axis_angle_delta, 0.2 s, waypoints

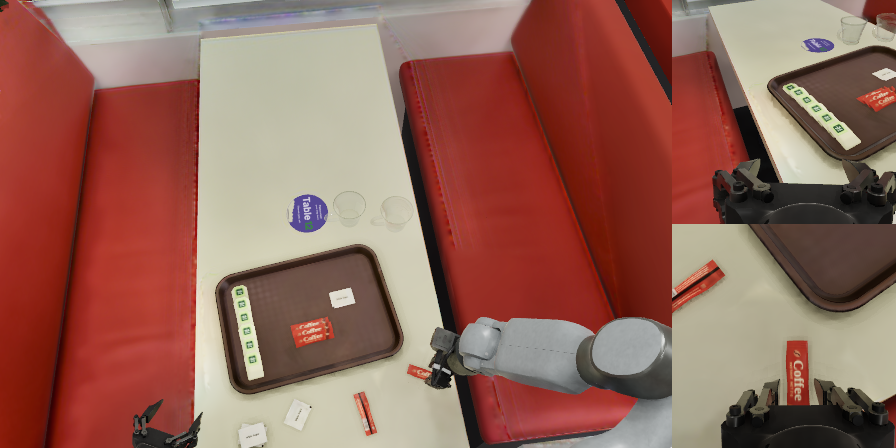R 408 -191 23, 7 22 -97, 95 -30 0, 38. L 293 337 125, 79 -20 -59, -25 -97 -1, 89. Camera 61 -6 1308, 50 3 -87, 4 -100 -1

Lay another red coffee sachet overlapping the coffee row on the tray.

right position: 0.0 0.0 -0.6; rotation: -0.03 -0.93 0.36 0.1; gripper: 4.0
